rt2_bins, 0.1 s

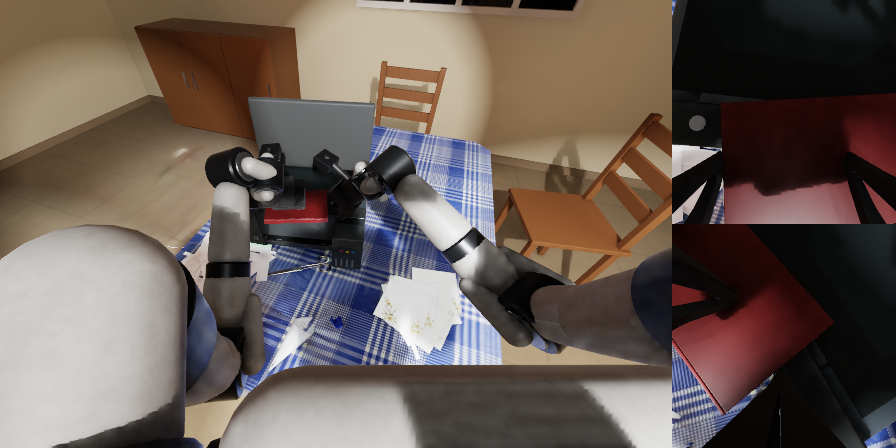R 574 66 195, 39 50 -77, 81 -58 4, 0. L 577 185 203, 59 -12 -80, -4 -99 11, 89. Base. Camera 65 58 642, 70 0 -71, 0 -100 0

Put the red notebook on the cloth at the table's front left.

0 119 134 129 128 127 130 255 118 134 129 128 127 130 6 128 128 128
